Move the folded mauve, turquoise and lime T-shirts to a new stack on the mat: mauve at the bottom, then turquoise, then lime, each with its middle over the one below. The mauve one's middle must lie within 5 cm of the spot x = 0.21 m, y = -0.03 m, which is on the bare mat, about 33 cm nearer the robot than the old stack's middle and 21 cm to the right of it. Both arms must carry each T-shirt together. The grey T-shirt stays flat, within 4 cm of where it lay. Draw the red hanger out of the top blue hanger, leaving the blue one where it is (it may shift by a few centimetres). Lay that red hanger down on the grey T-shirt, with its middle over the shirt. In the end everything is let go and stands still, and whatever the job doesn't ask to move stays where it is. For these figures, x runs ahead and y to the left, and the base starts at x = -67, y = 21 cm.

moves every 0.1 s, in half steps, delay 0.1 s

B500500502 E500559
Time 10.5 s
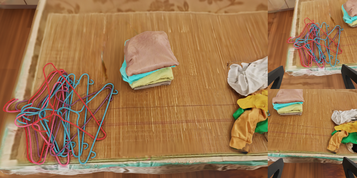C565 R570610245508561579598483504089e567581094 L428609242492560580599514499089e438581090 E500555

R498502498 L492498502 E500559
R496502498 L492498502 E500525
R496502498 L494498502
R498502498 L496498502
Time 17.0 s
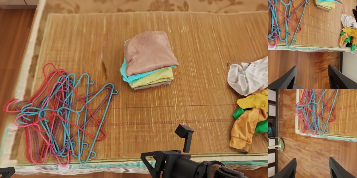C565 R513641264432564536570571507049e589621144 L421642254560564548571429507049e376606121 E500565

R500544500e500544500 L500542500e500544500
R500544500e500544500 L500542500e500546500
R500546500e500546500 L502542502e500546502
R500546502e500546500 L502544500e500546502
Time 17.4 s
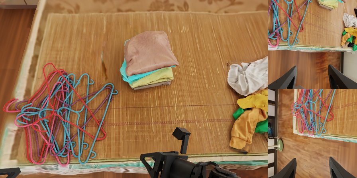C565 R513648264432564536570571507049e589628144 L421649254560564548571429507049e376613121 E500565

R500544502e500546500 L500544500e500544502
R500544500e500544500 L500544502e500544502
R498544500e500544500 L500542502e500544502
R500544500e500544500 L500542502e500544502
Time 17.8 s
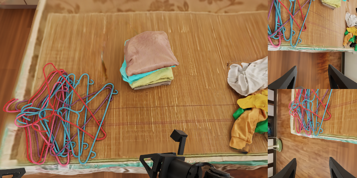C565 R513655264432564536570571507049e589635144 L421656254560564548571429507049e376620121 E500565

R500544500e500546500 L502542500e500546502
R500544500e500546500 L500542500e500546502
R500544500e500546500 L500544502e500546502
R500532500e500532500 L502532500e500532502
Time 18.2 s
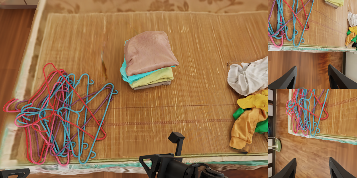C565 R513662264432564536570571507049e589642144 L421663254560564548571429507049e376626121 E500565

R500520500e500520500 L500518502e500520502
R500510500e500512500 L500508502e500512502
R500508502e500510502 L502508500e500510502
R498508500e500510500 L504508500e498510502
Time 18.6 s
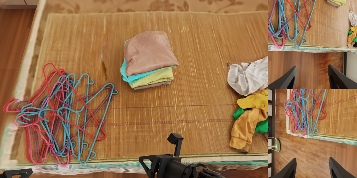C565 R514665264433564536571570507049e589645144 L421666254560564548571430506049e377630121 E500565

R498510500e502512500 L502508500e498510502
R500508498e502514500 L502506500e496512502
R500510500e502514500 L500506502e498512502
R498508500e500510500 L500506502e500510502
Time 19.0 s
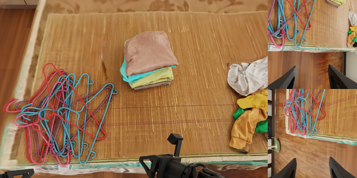C565 R514667264433564536571571506049e589646144 L422668254560564548570429506049e377631121 E500565

R498506500e502510502 L500504502e498510502
R500506500e502512502 L500506500e498510502
R500506500e502514502 L502508500e496510502
R500510500e500514502 L500508500e498512502
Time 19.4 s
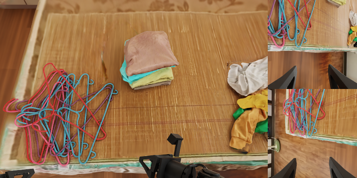C565 R514668264433564536571570506049e589647144 L422669254560564548570429506049e377632121 E500565

R498506502e500510502 L498506502e500510502
R498506500e500510502 L500506502e500508502
R500504500e502508500 L500506500e498506502
Re502508500 Le498506502
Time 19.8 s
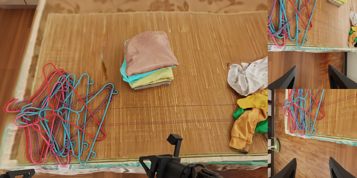C565 R514668264433564536571570507049e589648144 L422669254560564548571430506049e377633121 E500565

Re502508500 Le496506502
Re502508500 Le498506502
Re502508500 Le496506502
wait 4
B505498500
B509495501
B513493501
B516491500
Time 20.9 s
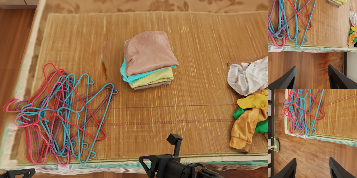C565 R514669265433564536571570507049e590648145 L422669255560564548571429506049e377633121 E500565

B517490501
B517490501
B517490501
B517490501
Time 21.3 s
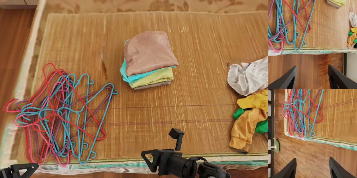C565 R516669269433564536571570507049e592648149 L424669259560564548571429506049e379633126 E500565

B517490500
B517489500
B518489501
B518489501
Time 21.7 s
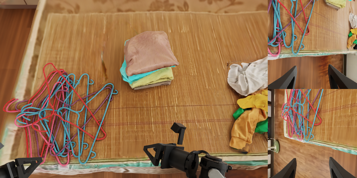C565 R518669273433564536571570507049e594648154 L426669264560564548571429506049e381633130 E500565

B518490501
B517490501
B517490501
B517490501
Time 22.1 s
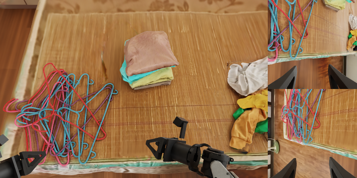C565 R520669278433564536571570507049e596648158 L428669268560564548571429506049e384633134 E500565

B517490501
B517490501
B517490501
B517490501
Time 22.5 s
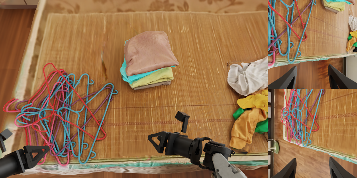C565 R522669282433564536571570507049e598648163 L430669272560564548571429506049e386633138 E500565

B517489501
B518489500
B518489500
B518490501
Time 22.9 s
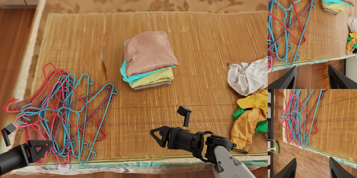C565 R524669287432564536571570507049e600648167 L432669277560564548571429506049e388633143 E500565

B517490501
B517490501
B517490501
B517490501
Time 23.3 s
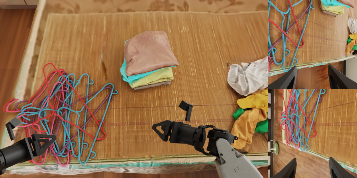C565 R526669291432564536571570507049e603648172 L434669281560564548570429506049e390633147 E500565

B517490501
B517490500
B517490501
B517489501
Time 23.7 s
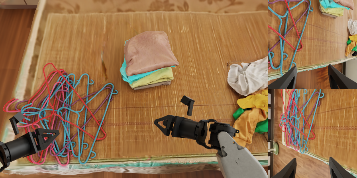C565 R528669296432564536571570507049e605648176 L436669285560564548570429507049e392633151 E500565

B518489501
B518489501
B518490501
B518490501
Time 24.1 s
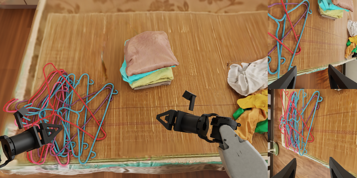C565 R530669300432564536571570507049e607648181 L438669290560564548570429507049e394633156 E500565

B517490501
B517490500
B517490500
B517490501
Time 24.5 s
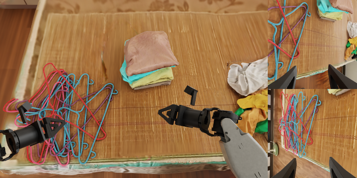C565 R532669305432564536571570507049e609648186 L440669294560564548570429507049e397633160 E500565

B517490501
B517489501
B517489501
B517489501
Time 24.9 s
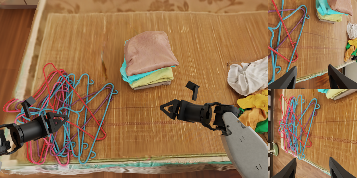C565 R534669309432564536571570507049e611648190 L442669298560564549570429507049e399633164 E500565

B517490501
B518490501
B518490501
B518490500
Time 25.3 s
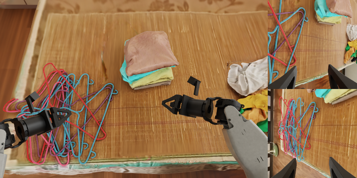C565 R536669314432564536571570508049e613648195 L444669303559564549570429507049e401633169 E500565

B517490500
B517490501
B517490501
B517490501
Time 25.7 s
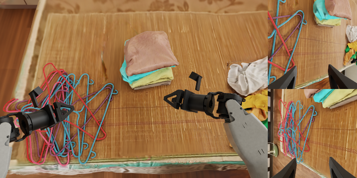C565 R538669318432564535571570508049e615648199 L446669307559564549570429507049e403633173 E500565

B517489501
B517489501
B517489501
B518490501
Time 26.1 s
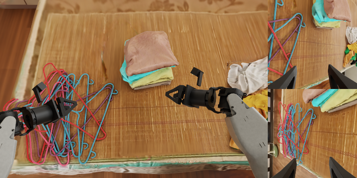C565 R540669323432564535571570508049e618648204 L448669312559564549570429507049e405633177 E500565

B518490501
B518490501
B517490500
B517490500
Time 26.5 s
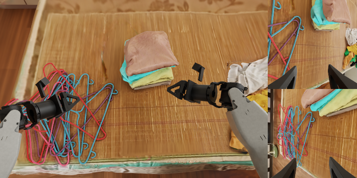C565 R542669327432564535571570508049e620648209 L450669316559564549570429507049e407633182 E500565

B517490501
B517490501
B517490501
B517489501
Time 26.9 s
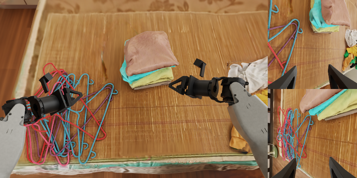C565 R544669332432564535571570508049e622648213 L452669320559564549570429507049e409633186 E500565

B517489501
B517489501
B517490501
B518490501
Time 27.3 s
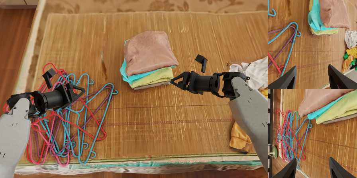C565 R546669336432564535571570508049e624648218 L454669325559564549570429507049e412633190 E500565

B518490501
B518490500
B517490501
B517490501
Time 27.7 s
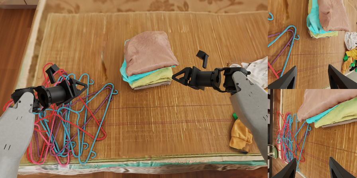C565 R548669341432564535571570508049e626648222 L456669329559564549570429507049e414633195 E500565

B517490501
B517490501
B517489501
B517489501
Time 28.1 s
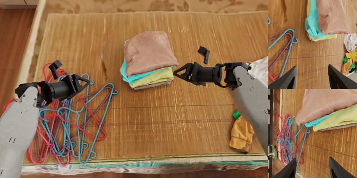C565 R550669345432564535571570508049e628648227 L458669334559564549570429508049e416633199 E500565

B517489501
B517490501
B518490500
B518490500
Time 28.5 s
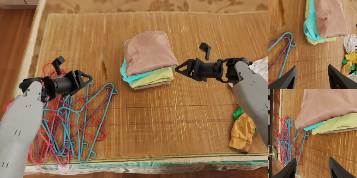C565 R552669350432564535571570508049e630648232 L460669338559564549570429508049e418633203 E500565

B518490501
B517490501
B517490501
B517490501
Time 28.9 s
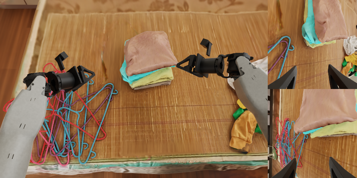C565 R554669354432564535571570508049e632648236 L462669343559564549570429508049e420633208 E500565

B517489501
B517489501
B517489501
B517490501
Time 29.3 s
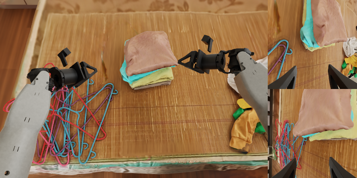C565 R556669359432564535571570508049e634648241 L464669347559564549570429508049e422633212 E500565

B517490501
B517490501
B517490500
B518490500
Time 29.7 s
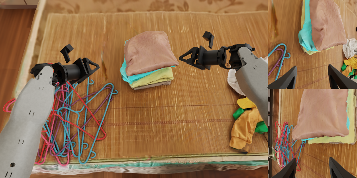C565 R558669363432564535571570509049e636648245 L466669351559564549570429508049e424633216 E500565

B518490501
B518490501
B517489501
B517489501
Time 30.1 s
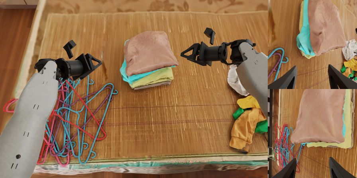C565 R559669368432564535571570509049e638648250 L468669356559564549570429508049e426633221 E500565

B517489501
B517490501
B517490501
B517490501
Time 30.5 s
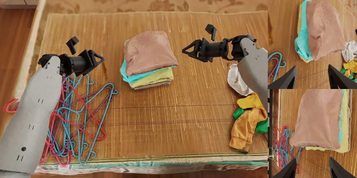C565 R561669372432564534571570509049e641648255 L470669360559564550570429508049e429633225 E500565

B517490501
B518490501
B518490501
B518490501
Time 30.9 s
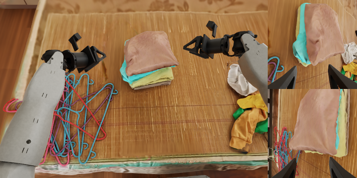C565 R563669377432564534571570509049e643648259 L472669364559564550570429508049e431633229 E500565

B517489500
B517489500
B517489501
B517490501
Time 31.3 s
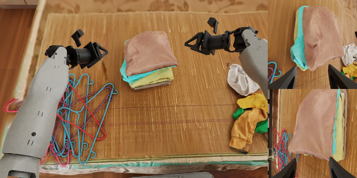C565 R565669381432564534571570509049e645648264 L474669369559564550570429508049e433633234 E500565

B517490501
B517490501
B517490501
B517490501
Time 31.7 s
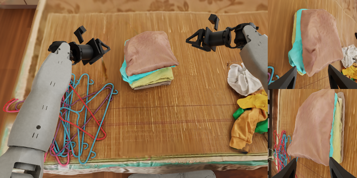C565 R567669386432564534571570509049e647648268 L476669373558564550570429508049e435633238 E500565

B517490500
B518490501
B518489501
B518489501
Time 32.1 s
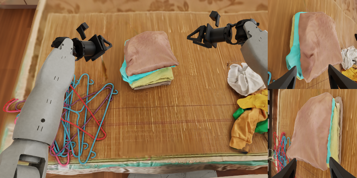C565 R569669390431564534571570509049e649648273 L478669378558564550570429508049e437633243 E500565

B517489501
B513492500
B508495500
B504497500
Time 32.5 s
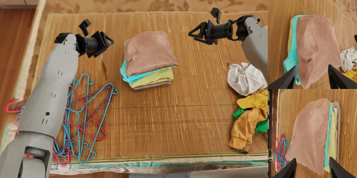C565 R571669395431564534571570509049e651648277 L479669382558564550570429508049e439633247 E500565

hold
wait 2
R503516482 L511524489
R508528466 L522546477498502498500
R508534462e552496477 L522552473e483490485
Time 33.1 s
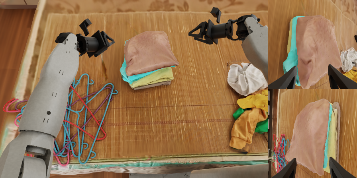C565 R571669394431564534570571510049e652648277 L480670382558564550570429508049e439633247 E500565

R512534471498502498500e561484488 L524548475e475478490
R519522483 L507528484
R522498503 L488500503
R506494502e526486506 L491490507e484482505
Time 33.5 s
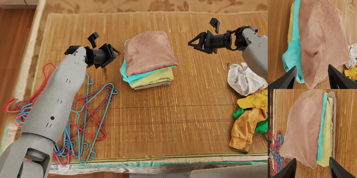C565 R573676388432565533571570508049e660647274 L485681376560565547570429510049e437631244 E500565

Re522488505 Le486484505
hold
R506494506 L496496504
R502496504
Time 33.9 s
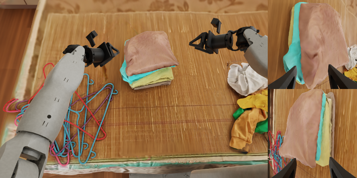C565 R573676387432565534571570508049e663645274 L485680377560565548570429509049e435629245 E500565

hold
hold
hold
R475522516 L515522521
R452544531 L529544540
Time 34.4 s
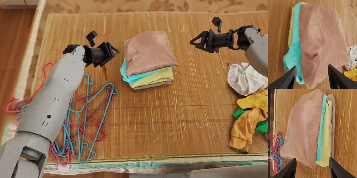C565 R573675389432565534571570509049e662645275 L484680377559565548570429509049e436629246 E500565

R435556538e453494547 L543550553e538516559
R424550531e453490549 L555554548e536510559
R441540536 L539544545
R457528545 L525530552
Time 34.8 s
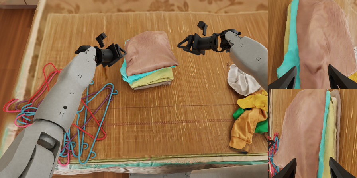C565 R561686393432565533571570509049e654644282 L493692384560565547570429509049e442632254 E500565

R458530531 L529526542
R459534517e470490530 L530530532e524500538
R469530512e482488525 L525528520e512494531
R479524509 L519522515
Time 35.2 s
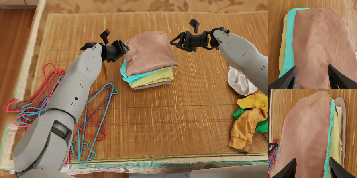C565 R554692399432565534571570509049e646642288 L497697391559564548570429508049e448633262 E500565

R491508515 L509504519
R489504511 L507502514
R496504504 L504504506
R498506500e506496504 L500506502e494494506
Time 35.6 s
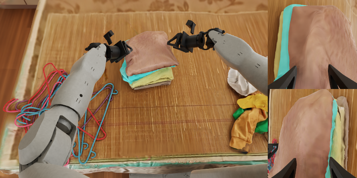C565 R552693401432565534571570508049e644641290 L500698394560564548570429509049e450633265 E500565

R498506498e506496504 Le492492503
hold
hold
L496498502
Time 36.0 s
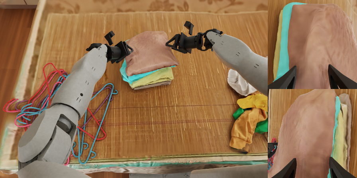C565 R551694400432565534571570509049e644641291 L501699393560564548570429508049e449633265 E500565

hold
hold
hold
hold
